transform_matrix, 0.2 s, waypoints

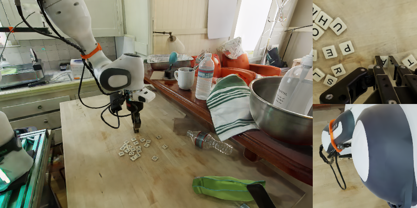R 485 5 15, 0 0 -100, 15 99 0, 17. Camera 307 -601 478, 38 80 -46, 91 -42 1
matrix: -0.989 0.149 -0.002 0.485 0.149 0.989 -0.002 0.005 0.001 -0.002 -1.000 0.015; gripper: 0.017

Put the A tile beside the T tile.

matrix: -0.979 0.205 -0.003 0.487 0.205 0.979 -0.002 0.005 0.002 -0.003 -1.000 0.027; gripper: 0.000
